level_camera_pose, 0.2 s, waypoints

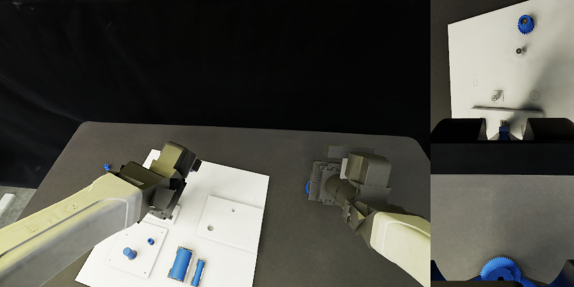R 272 546 275, 7 65 76, 100 0 -9, 53. L -164 529 216, -20 87 44, 88 36 -32, 10. Camera 569, -2 78 63, 100 3 0
R568636319507565576600500491053 L459632304480587544588536468010

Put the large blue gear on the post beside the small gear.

R568636319507565576600500490053 L461634305483588545589534468000
